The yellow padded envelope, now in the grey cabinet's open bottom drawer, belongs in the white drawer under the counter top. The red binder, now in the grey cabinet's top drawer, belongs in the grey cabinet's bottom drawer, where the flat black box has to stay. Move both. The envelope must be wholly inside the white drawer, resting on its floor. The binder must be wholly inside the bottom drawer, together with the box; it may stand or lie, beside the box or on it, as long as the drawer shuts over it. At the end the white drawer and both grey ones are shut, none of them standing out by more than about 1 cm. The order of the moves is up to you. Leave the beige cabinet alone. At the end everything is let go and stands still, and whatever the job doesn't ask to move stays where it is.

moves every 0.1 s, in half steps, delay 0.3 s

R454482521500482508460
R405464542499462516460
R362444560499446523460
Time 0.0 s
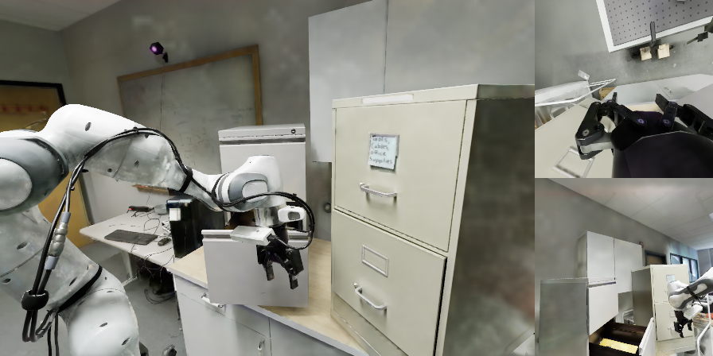C513 R506611402512598482433521571084e402513349

R338428569501438525462
R331422567502434526471
R330422562502434528480
R333426559502434528489
R335428560501434530500
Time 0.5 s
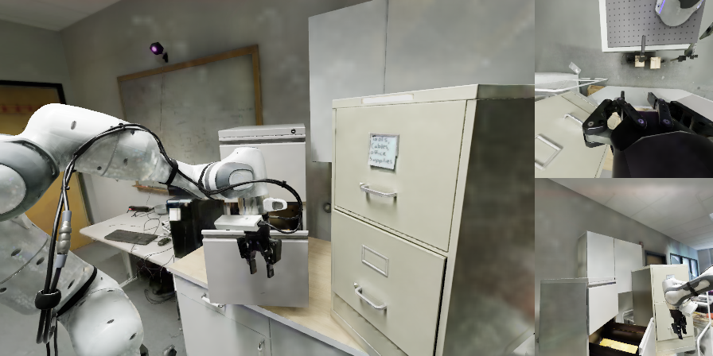C513 R486604413505598483414513549045e398514343

R341436566500434527500
R346444570499434525500
R354462578498436518500
R361476585496438511500
R370498594494440505500
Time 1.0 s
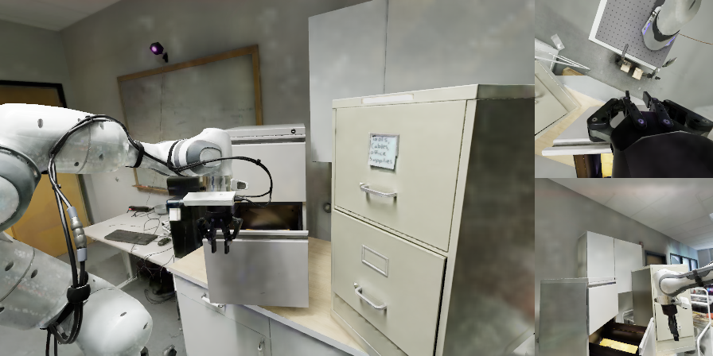C513 R456592425497598483401498510033e396517336

R376516602492442500500
R385538613492446491500
R393556628493448487500
R401568637493448481500
R406574641494448477500
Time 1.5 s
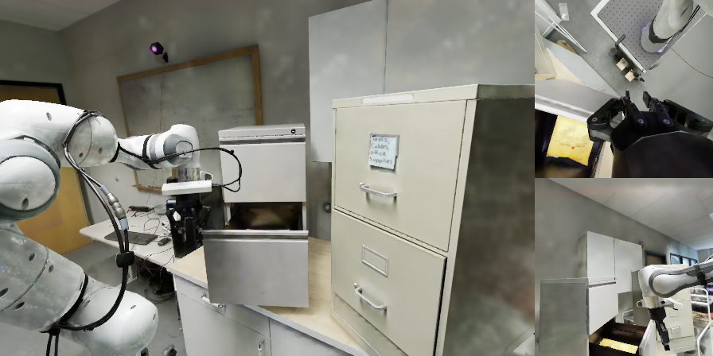C513 R431592441504598480404498473033e400515340

R417580640496452474500
R419584638498456472500
R431594629503462471500
R439604623507466471500
R453616611513470471500
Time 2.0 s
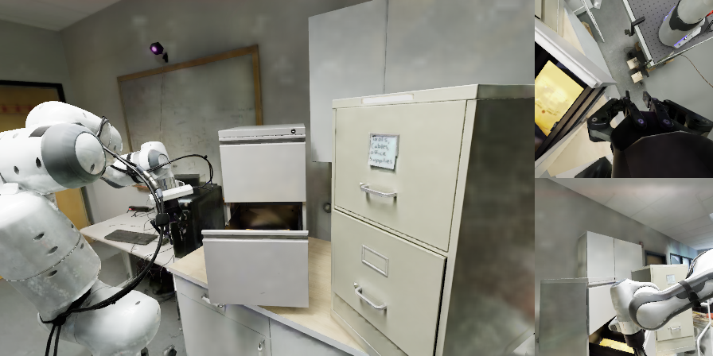C513 R414605461522596482417508445033e403512357

R464626602518474470500
R479638588524478470500
R488648578530482470500
R501662563535486469500
R509670551539490470500
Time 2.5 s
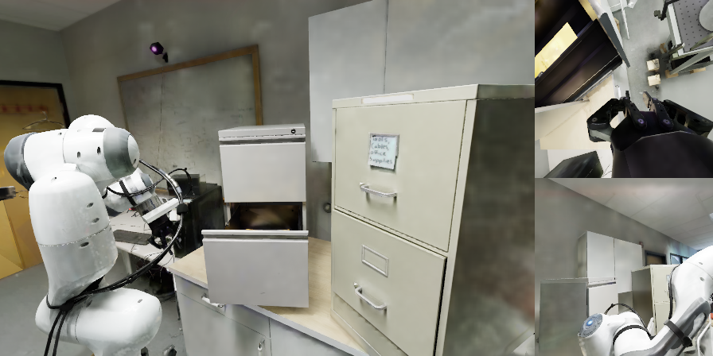C513 R405625481544590494435528430033e406514380

R516676545540492471500
R519678541542492473500
R521680542542492473500
R520680544544492472500
R522678551545492470500
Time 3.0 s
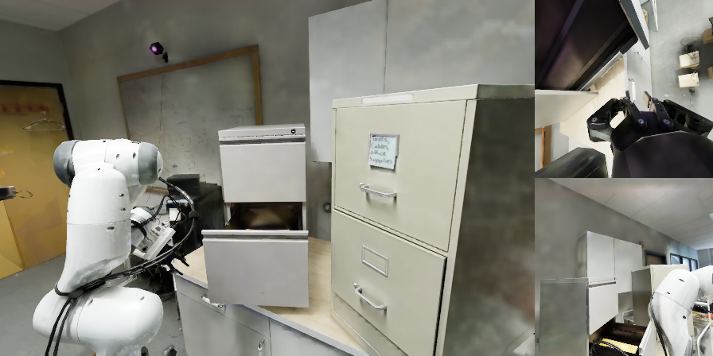C513 R408657492564574520453559434033e407525405

R523676555545492468500
R512626548532496477500
R505576537521498486500
R501526532513500491500
R501494530510500495500
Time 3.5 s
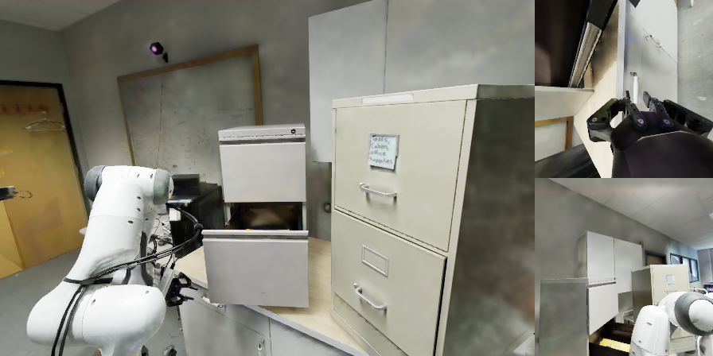C513 R413686496572557539467578447033e403542425

R504482522509500497500
R504484514508500496500
R502488507
R500492500
R498496499
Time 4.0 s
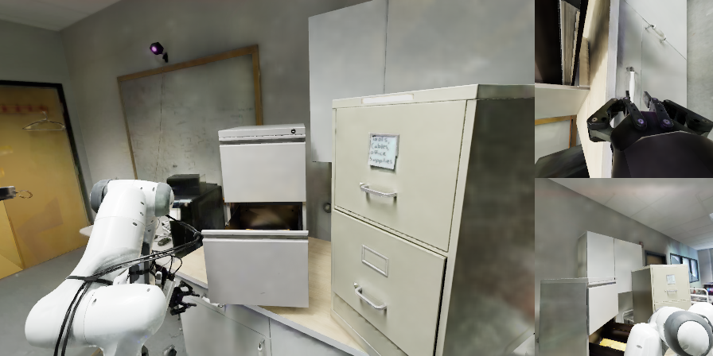C513 R413694500575551542470583452033e399552432

hold
hold
R503500497
hold
hold
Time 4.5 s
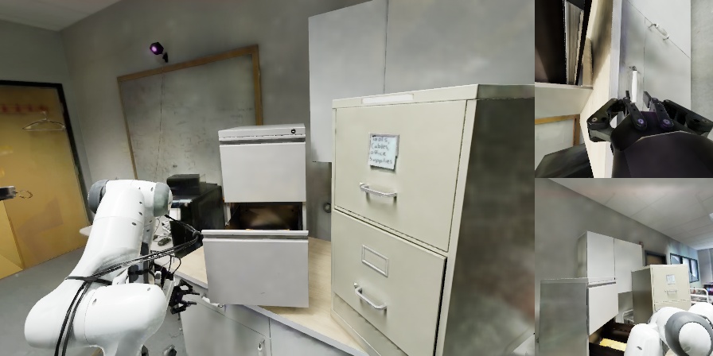C513 R413693500575550543471584454033e398553432

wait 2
R521520513
R544540528
R562560542
R572582552
R559580547496502505500
R542570540496502507500
R519552527498500508500
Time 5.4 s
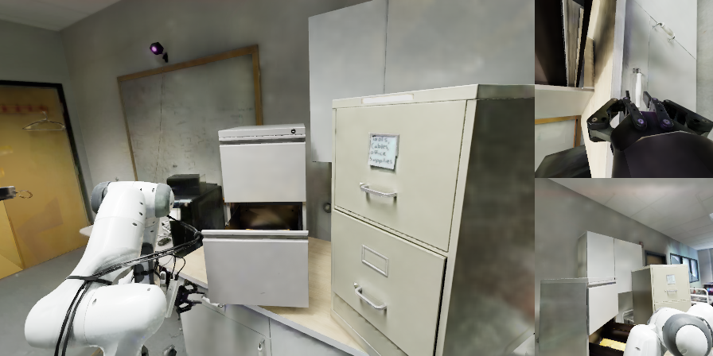C513 R421695504576547544474585454034e400555434

R502536520498500506500
R494526513498500506500
R493522510498500506500
R491522508496500505467
R491522508496500505467
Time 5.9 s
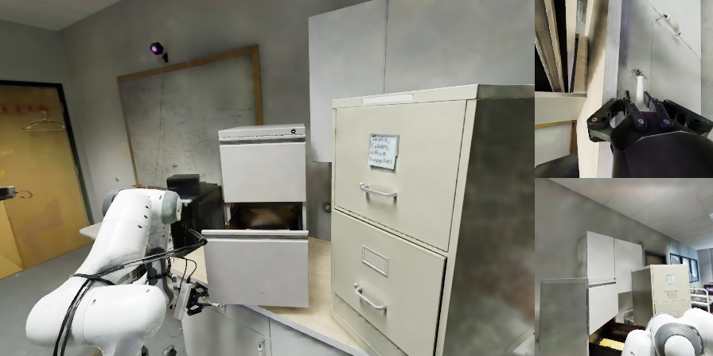C513 R427701508576548544473585454034e403561437

R494520506497500503470
R498512508497500501479
R501504509499500502488
R501504509499500502488
R501504509499500502488
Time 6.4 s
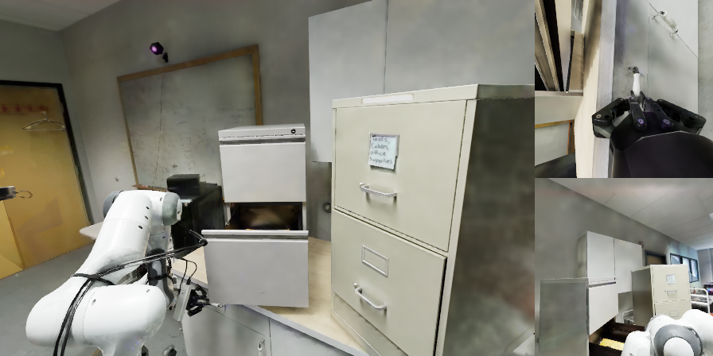C513 R426704508575550544472584453012e402562437

R501504509
R501504509
R501504509
R501504509
R501504509
R501504509
R501504509
R501504509
R501504509
R501504509
R501504509
R501504509
R501504509
R501504509
R501504509
R501504509
R501504509
R493504496
R484504483
R470504461
R458504441
R437504412
R421502383
R408502365
R403502355
R401502352
R403502355494500505490
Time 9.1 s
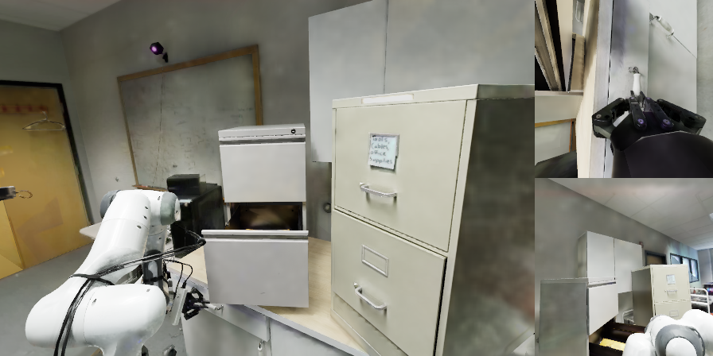C513 R422704502575548545473585455012e400561437

R404502357494500505490
R405502360494500505490
R407502362494500505490
R409502363494500505490
R409502363496500505490
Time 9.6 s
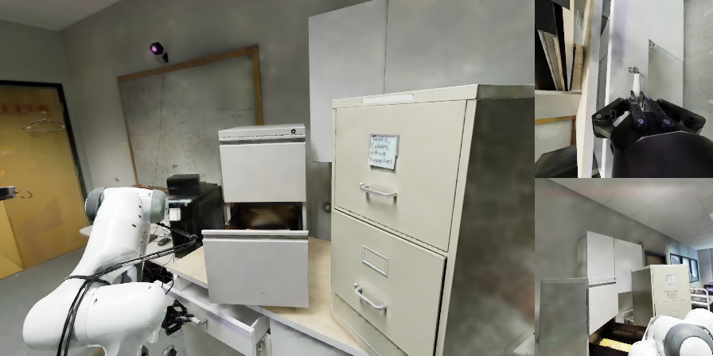C513 R409704482576548544473585455012e393559434

R408502365496500505490
R411500368
R414500373
R427500391
R440500410
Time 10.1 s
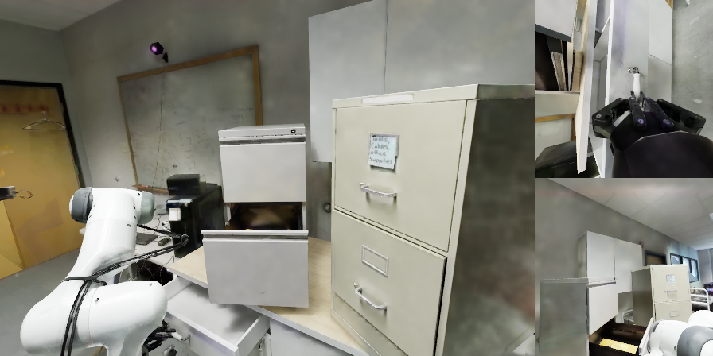C513 R395704461576549544472585455012e384558431

R451500428
R458500439
R469500453
R474500463
R478500470
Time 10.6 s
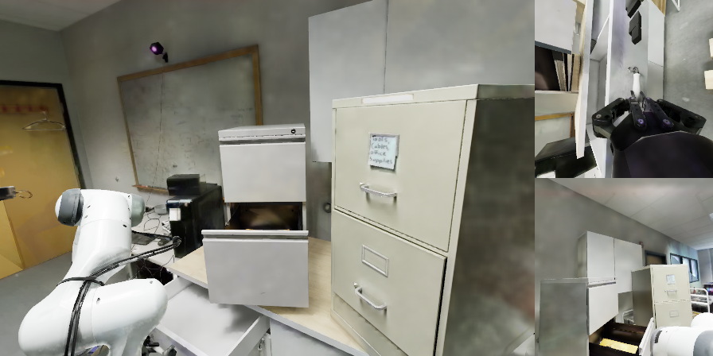C513 R387704448575549544472584454012e378558428

R481500473
R481500473497500501530
R481500473497500501530
R482500476497500501529
R497498484498502499520
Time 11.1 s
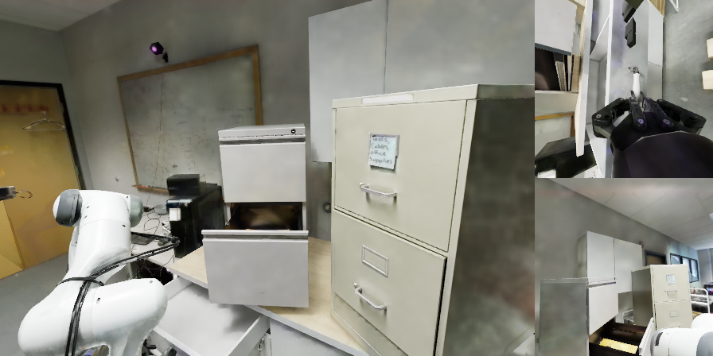C513 R385704446575549544471584454013e376559428

R509494497501502496512
R519494508
R517492512
R515492511
R512494510
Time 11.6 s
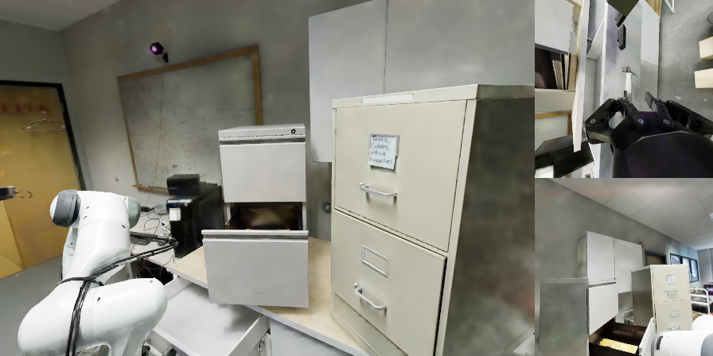C513 R381705442574551544470583452042e375559427

R506494506
R503494505
R499494502
R499496502
R497496501
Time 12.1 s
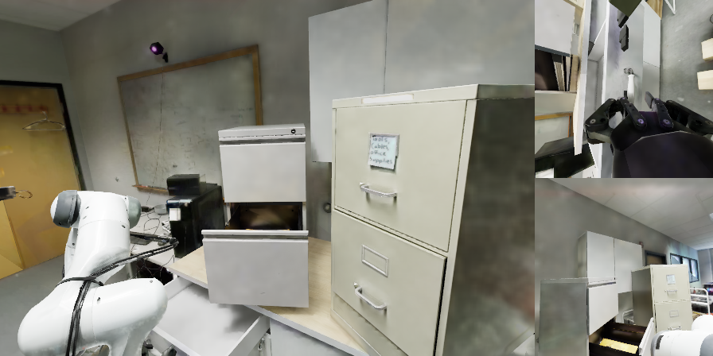C513 R383705443575550543471584453042e375559427

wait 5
R478476489
R460456479497500501500
R463412491489496509500
R476378509480492517500
R501344530471490525500
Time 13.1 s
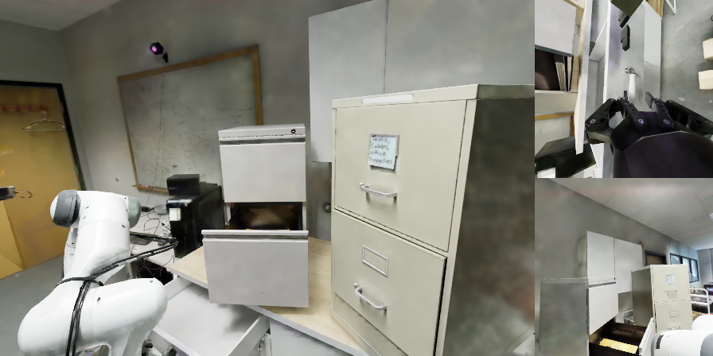C513 R382703443575550543471584454042e376557426

R523326541465490533500
R544316547464492535500
R557314547468494536500
R567318546477498535540
R571322547484502533540
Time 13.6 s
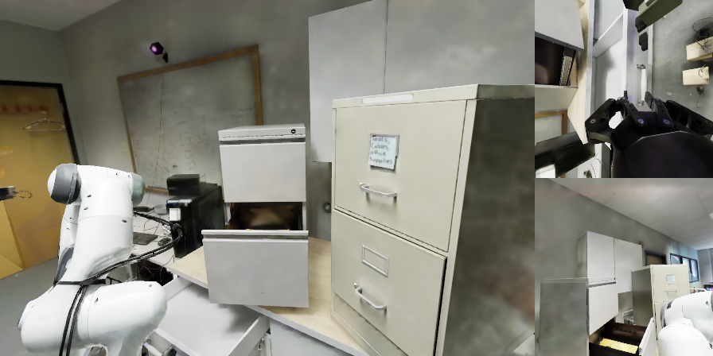C513 R376680447566567535460570441042e389534411

R579326550492508531539
R583332551497514530530
R588338554499518531522
R589344557499520531513
R590350559496522532505
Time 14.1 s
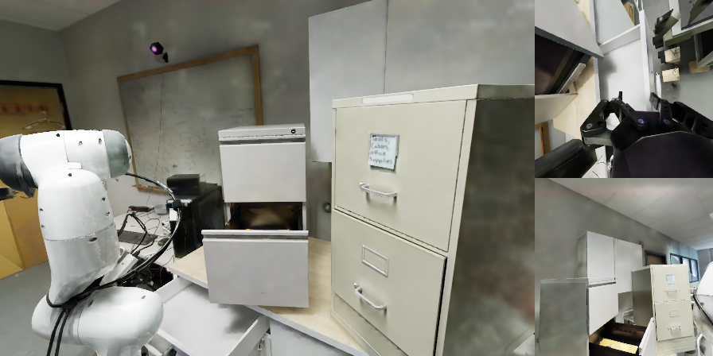C513 R388650456553583517442550436070e400513374

R590354559494524532500
R588354561491526531500
R587356563491528531500
R589362565489528530500
R593368566489530528500
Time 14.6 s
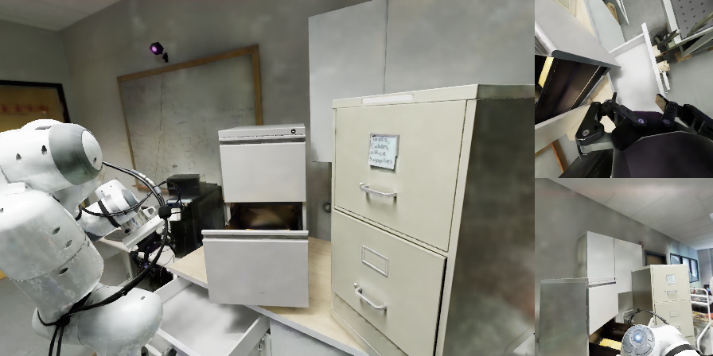C513 R403624464539592509424538446084e402512354

R603386572492530527500
R612406579494530527500
R629436584496530526500
R642458588497532522500
R656482592500534519500
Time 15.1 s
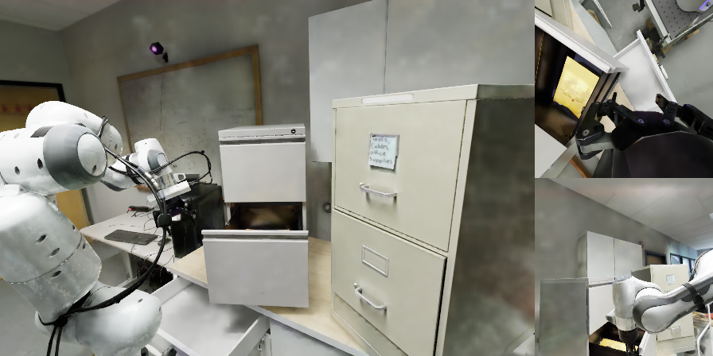C513 R421596474522598501409520464084e405512356

R664498593503534518500
R670506594505534516500
R676510594507534517500
R670518594508532515500
R664528593509530513500
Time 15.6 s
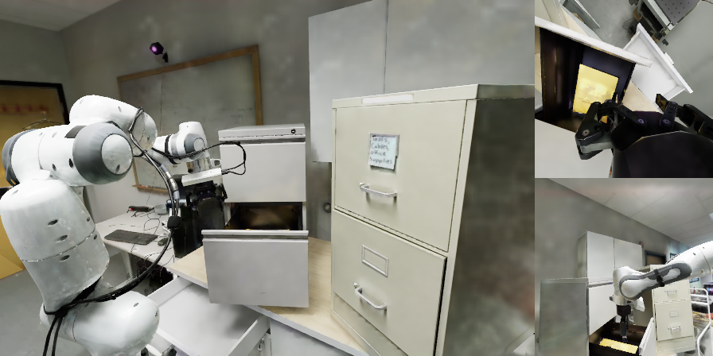C513 R444589486510599500402510484084e411512369

R645550587507524511500
R630568582508520507500
R608592571507514504500
R590608561505510504500
R572626552
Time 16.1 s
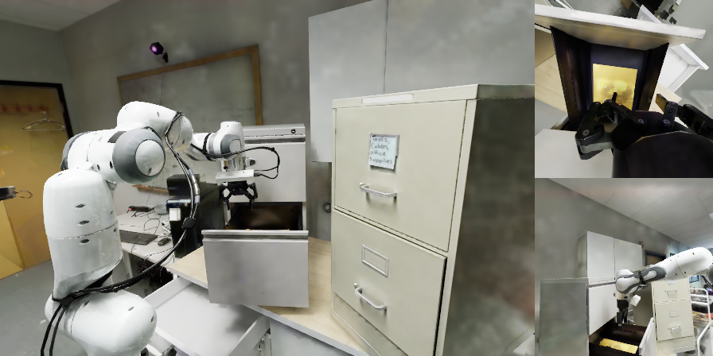C513 R470592498502600504400501504084e421515385

R562638544
R555646540
R552650535
R543612524
R536572513
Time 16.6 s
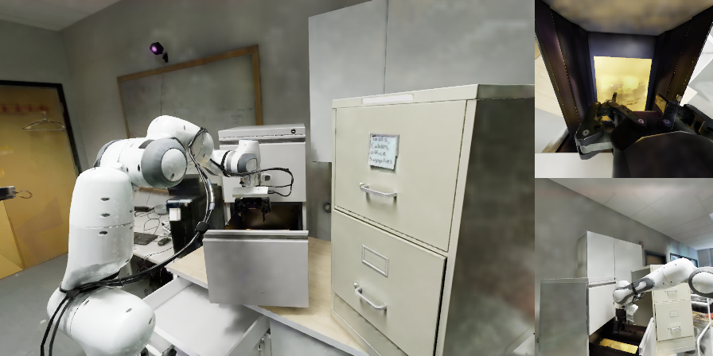C513 R481613507499600506401498510084e429521397

R530534505
R526514504
R523508501
R515508500
R508510502
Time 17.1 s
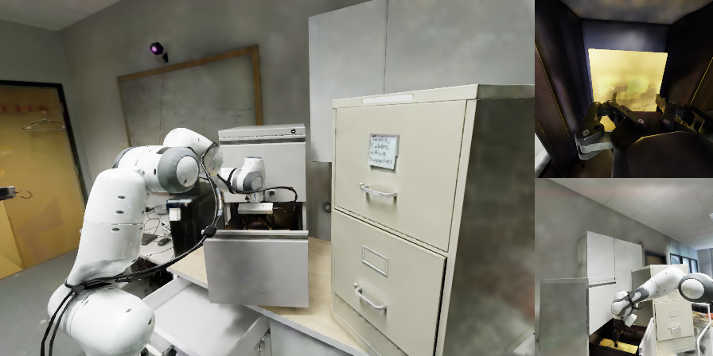C513 R485626510499600507401499510084e433526403

R501508503
R499506504
hold
hold
hold
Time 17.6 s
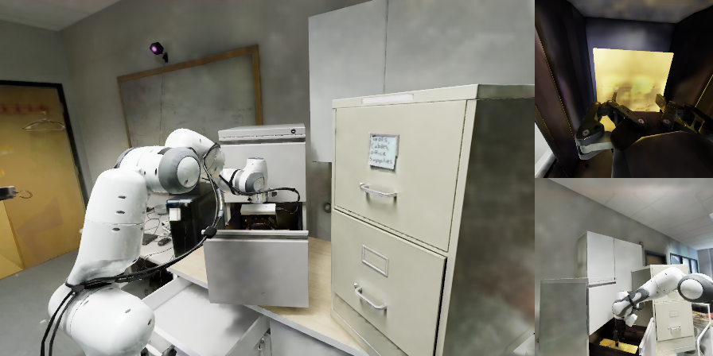C513 R487627510500600507401499510084e433526403

hold
hold
hold
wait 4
R497528503
R493554508
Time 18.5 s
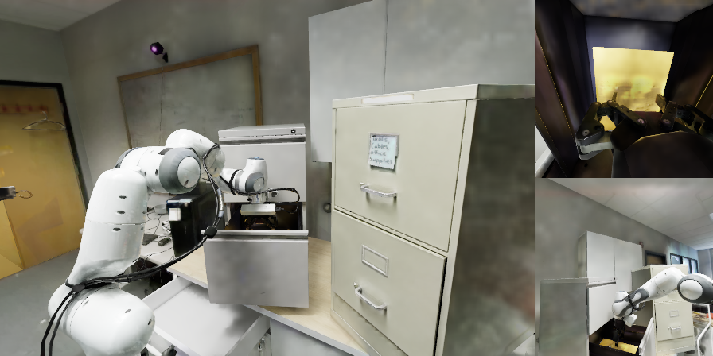C513 R486627510500600507400499510084e434527404

R492576512
R491588516501502498500
R493578510
R494564506
R496546501
R497534497
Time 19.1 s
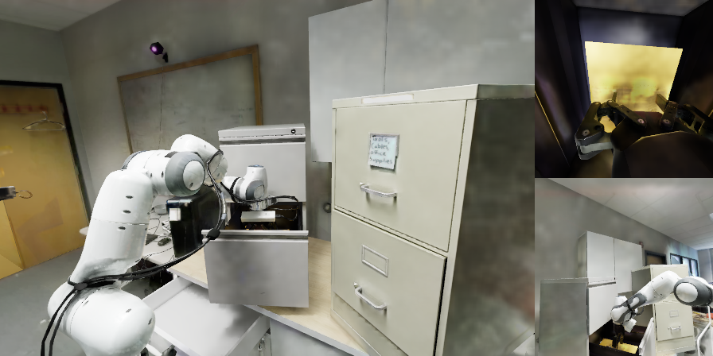C513 R486637512499600507400499509084e435529407

R497520495
R497516495
R497516476498506499500
R498516458496506499500
R498514439494504498500
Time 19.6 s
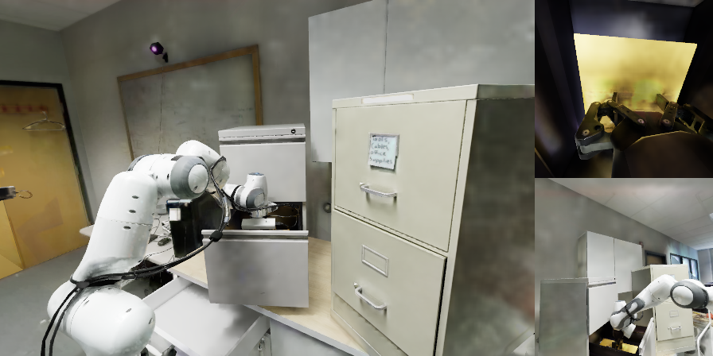C513 R485644513499600506400499509084e436532410

R498514420492504500500
R502514406489504501500
R505516397489504501500
R514516402489504501500
R522516408489504501500
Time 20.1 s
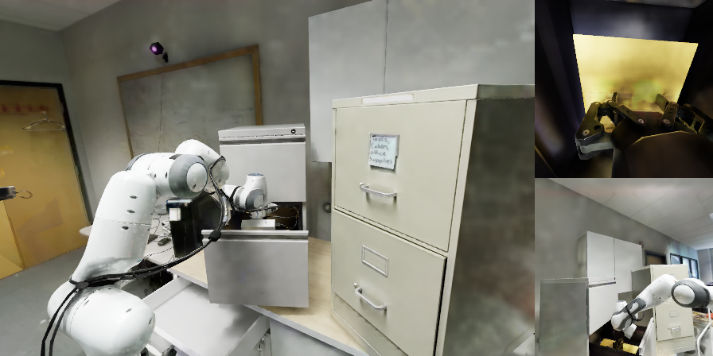C513 R486644511500600507400499510084e435530409

R534516418489506501500
R543516428489506501500
R554516435489508501500
R559516439489508501500
R546514447489504501500
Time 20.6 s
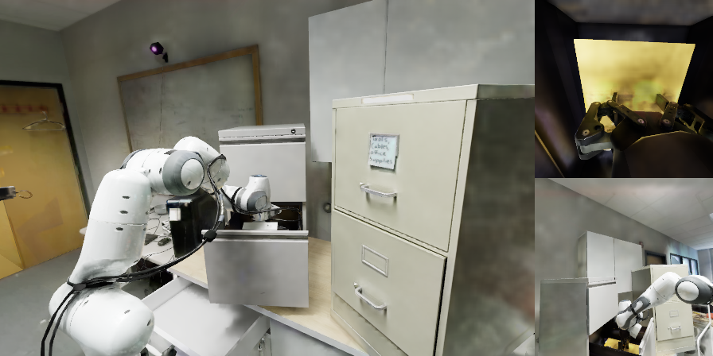C513 R490644501500600505401499515084e436528405

R531514455489502501500
R518516464489500501500
R512516468491498501500
R505494470491498501500
R498472472491498501500
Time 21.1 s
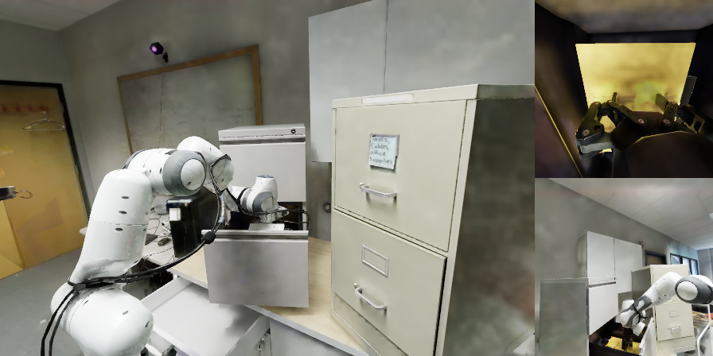C513 R496644498500600504402500519084e437528404

R479460466485496495500
R461448463479492487500
R436446457470490476500
R414446454464490468500
R401450448461490463500
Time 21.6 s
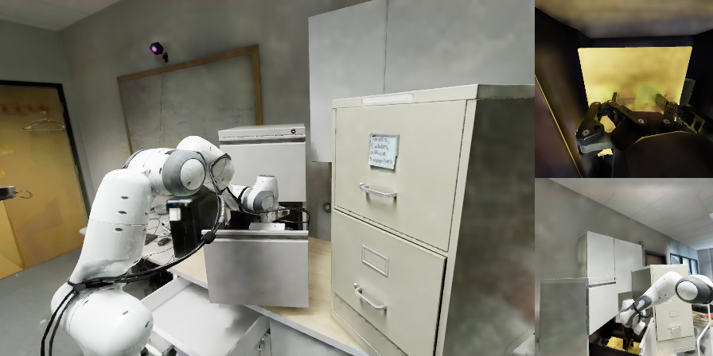C513 R495642494501600499401501517084e435527403

R400452444460492460500
R433460452474496469500
R467466465486500479500
R494474473495502488500
R510476476499504491500
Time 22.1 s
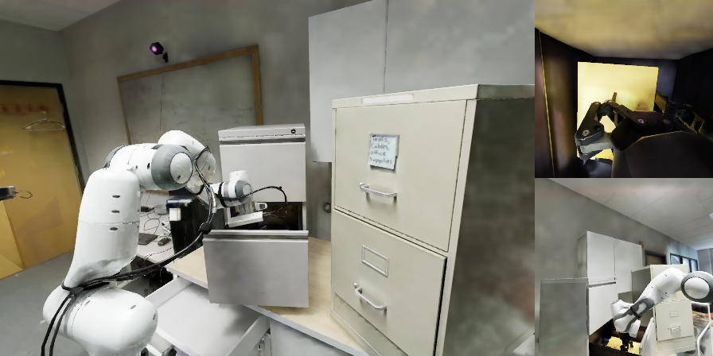C513 R480637489518596478402520506084e428524402

R508478480498504493500
R503478482500502494500
R500478487
R497484491
R495490494
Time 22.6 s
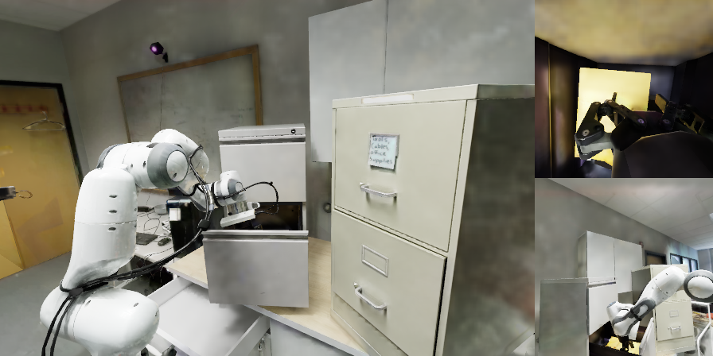C513 R478636487524594474404526505084e425523401

R494498498
R495504503
R496506505
R498504506
R503504505
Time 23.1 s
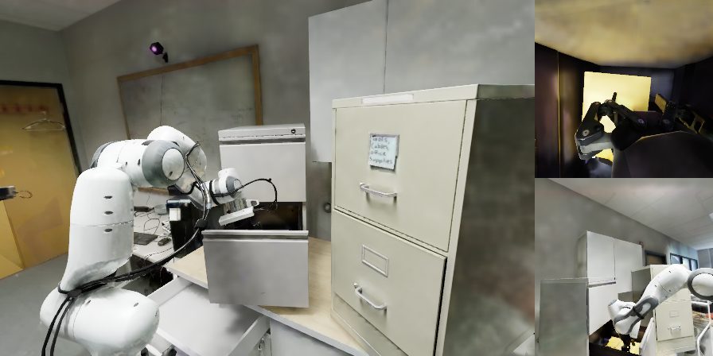C513 R478633485525593474404527506084e425521399

R503504505
R503504505
R503504505
R503504505
R503502505
R503502505
R505500506
R505500506
R503500505
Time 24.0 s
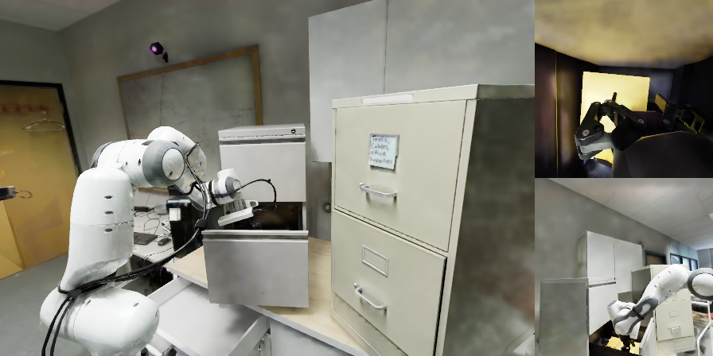C513 R477634485525593474404527505084e425521399

hold
hold
hold
hold
hold
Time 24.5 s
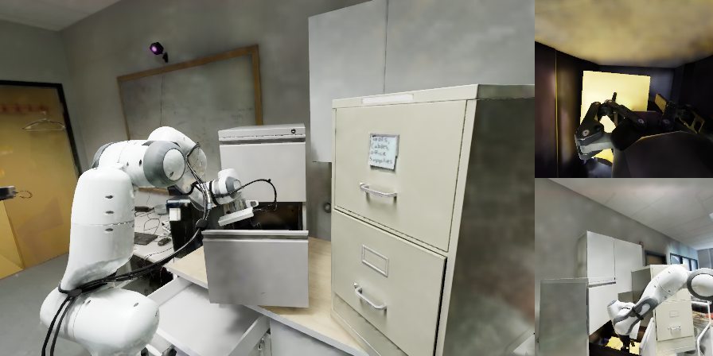C513 R478634486525593474404527505084e425522400

R501518498500504500500
R501538498500506500500
R501552498
R503558499
R504558501
R504556499
R515538498
R525522495503500497500
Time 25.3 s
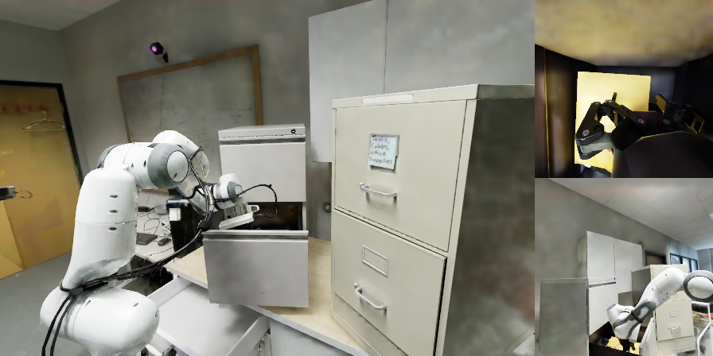C513 R478640485524593473404527507084e426523402

R531500495502500492500
R531486495502500488500
R526472496502500482500
R520458498501500477500
R516446497502500473500
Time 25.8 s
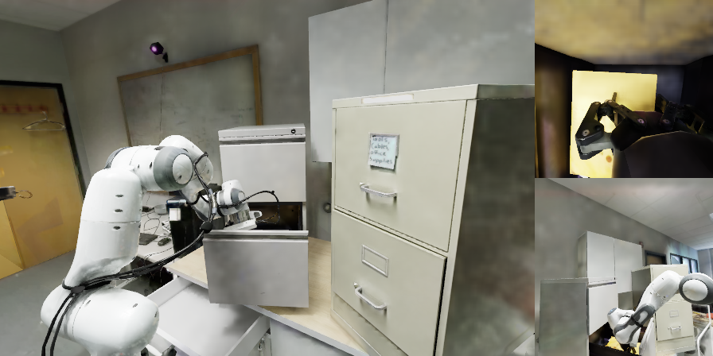C513 R481645485526592472405529507084e427525405

R512438495501500471500
R514430488499500470500
R518430483497502468500
R521430479497502468500
R524434478497502468500
